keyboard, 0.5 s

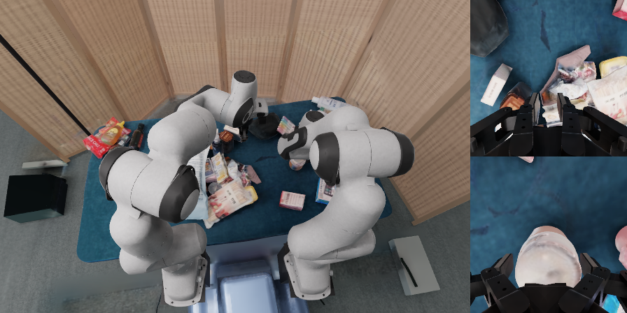R 277 1107 607, -1 100 0, 99 1 -17, 85. L 17 923 626, -1 100 0, 8 1 -100, 26. Camera 1162, -1 87 49, 100 2 0

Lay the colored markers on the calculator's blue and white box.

R> d17 r46 w33 i3 e3 j11 x5 L> d75 f20 w69 i2 e12 j4 x1
